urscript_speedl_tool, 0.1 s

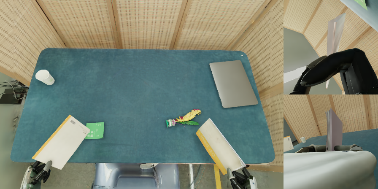R 365 677 -50, -54 -10 84, 79 29 54, 14, tips -8 98 108, -29 116 143, -33 74 91, -46 79 77, -59 77 63. L -378 710 -24, 58 -20 79, -56 60 57, 10, tips 3 109 97, 25 121 128, 34 86 85, 42 90 61, 55 91 48. Camera 854, 1 93 36, 100 -1 0

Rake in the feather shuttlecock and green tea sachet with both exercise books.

speedl(in_tool([-0.075, 0.123, -0.094, -0.39, 0.83, 1.20]), a=5) # right
rq_move(255) # right
set_thumb([0.000, 0.000, 0.000]) # right
set_index([0.000, 0.000, 0.000]) # right
set_middle([0.000, 0.000, 0.000]) # right
set_ring([0.000, 0.000, 0.000]) # right
set_little([0.000, 0.000, 0.000]) # right
speedl(in_tool([0.051, 0.096, -0.100, -0.38, -1.09, -1.09]), a=5) # left
rq_move(255) # left
set_thumb([0.000, 0.000, 0.000]) # left
set_index([0.000, 0.000, 0.000]) # left
set_middle([0.000, 0.000, 0.000]) # left
set_ring([0.000, 0.000, 0.000]) # left
set_little([0.000, 0.000, 0.000]) # left
